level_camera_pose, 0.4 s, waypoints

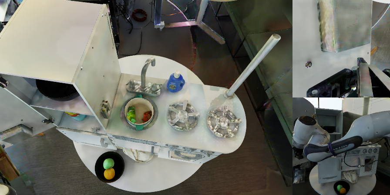R -579 760 154, -28 69 67, 26 72 -64, 0. Camera 1210, 0 89 45, 100 0 0
R355690289472569567526572436000

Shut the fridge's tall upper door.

R356690288473569567526572436000
